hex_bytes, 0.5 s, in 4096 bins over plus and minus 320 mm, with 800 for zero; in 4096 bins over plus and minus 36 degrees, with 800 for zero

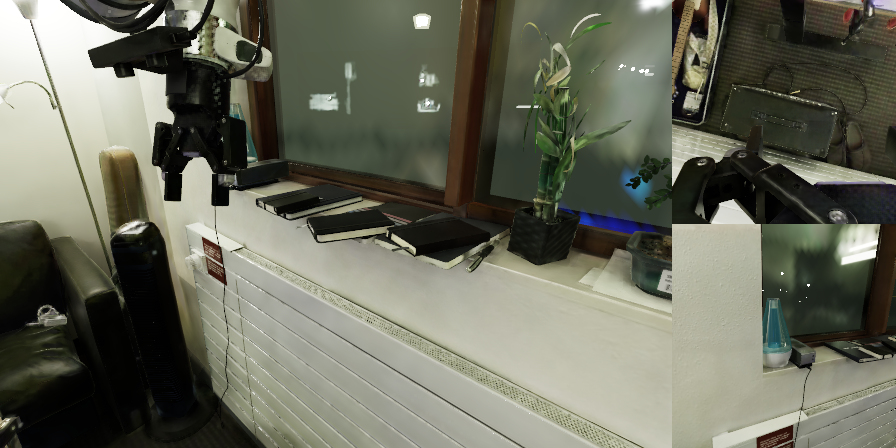R -182 131 440, -9 96 -28, -85 7 52, 88. Camera 250, -1 34 94, 100 2 0

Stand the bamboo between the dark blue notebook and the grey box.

6C76767B88255AF980000
